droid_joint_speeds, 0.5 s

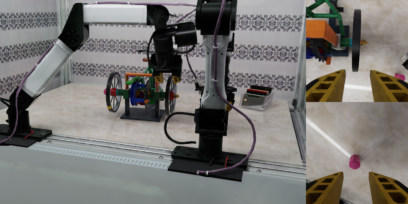R joints 4 78 48 -60 -1 -41, 207 -291 67, 0 0 -100, 71 -71 0, 38. L joints -73 131 132 -80 -32 -75, 226 -124 164, 56 3 -83, 9 -100 3, 34. Camera -865 -412 398, 92 29 -27, 30 -95 1

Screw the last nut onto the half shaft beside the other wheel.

[0.00, 0.00, 0.00, 0.00, 0.00, 0.00, 0.58, 0.00, 0.00, 0.00, -0.01, 0.00, 0.00, 0.64]
